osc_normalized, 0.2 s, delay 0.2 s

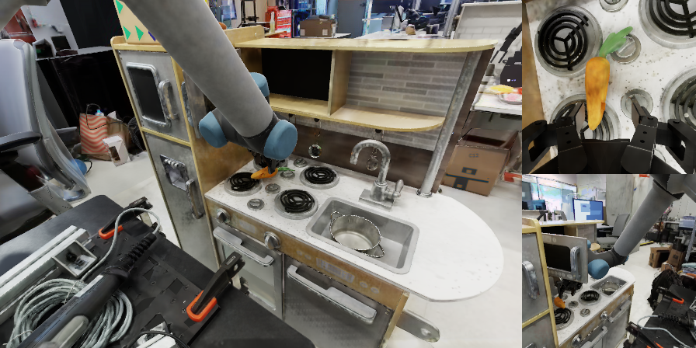R 733 120 150, 28 15 -95, -13 -97 -19, 54. Camera 195 -331 571, 63 55 -54, 63 -78 -5

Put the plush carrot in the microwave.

[0.000, 0.001, 0.004, 0.000, 0.003, 0.002, -0.27]
